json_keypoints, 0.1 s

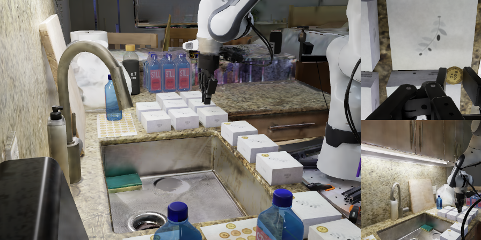R 262 -380 93, 4 -1 -100, 16 99 0, 18. Camera 875 772 459, -39 -87 -32, -91 41 0
{"arm": {"points": [257.9, -378.9, 212.9, 259.3, -398.8, 93.1, 265.4, -361.0, 93.0]}}

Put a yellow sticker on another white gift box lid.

{"arm": {"points": [250.7, -430.6, 197.3, 249.0, -444.3, 77.3, 253.3, -416.6, 77.3]}}
